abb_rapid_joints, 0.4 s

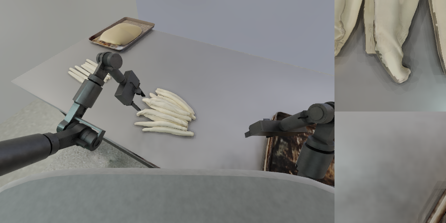R joints 120 -71 -81 -116 21 131 1, 394 -428 165, 27 0 -96, -1 -100 0, 94. L joints -131 -100 113 -71 -25 100 69, 614 174 150, 4 -34 -94, -98 17 -11, 94. Torso joints 428. Base. Camera 63 -2 808, 59 2 -81, 2 -100 -1
T_ROB_R: MoveAbsJ [119.9,-70.9,-81.5,-115.9,21.5,131.2,1.4], vmax, fine, tool0;
T_ROB_R: g_MoveTo 93.9;
T_ROB_L: MoveAbsJ [-130.7,-100.0,113.0,-71.1,-25.3,100.0,69.3], vmax, fine, tool0;
T_ROB_L: g_MoveTo 93.8;
Set_torso [428.0];
Set_base [0.0,0.0,0.0];

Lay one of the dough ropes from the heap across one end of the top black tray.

T_ROB_R: g_MoveTo 93.0;
T_ROB_L: MoveAbsJ [-131.0,-100.6,113.7,-70.0,-25.8,98.1,73.3], vmax, fine, tool0;
Set_base [-0.1,0.0,0.0];
